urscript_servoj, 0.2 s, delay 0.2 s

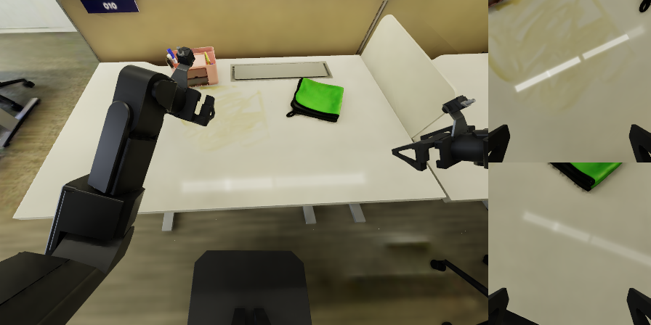R joints 4 42 -18 -99 -52 31 66, 493 -405 189, 59 27 -76, 41 -91 0, 99. L joints 24 -17 -17 109 25 3 -89, 577 155 232, 54 -23 -81, -39 -92 0, 99. Torso joints 0. Base. Camera 217 24 581, 50 0 -87, 0 -100 0
servoj([0.0710, 0.7337, -0.3079, -1.7227, -0.8992, 0.5337, 1.1602]) # right
rq_move(2) # right
servoj([0.4121, -0.3004, -0.3027, 1.9024, 0.4450, 0.0518, -1.5539]) # left
rq_move(2) # left
set_torso([0.000])
set_base([0.000, 0.000, 0.0000])

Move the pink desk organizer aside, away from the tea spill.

set_base([0.018, 0.006, 0.0000])
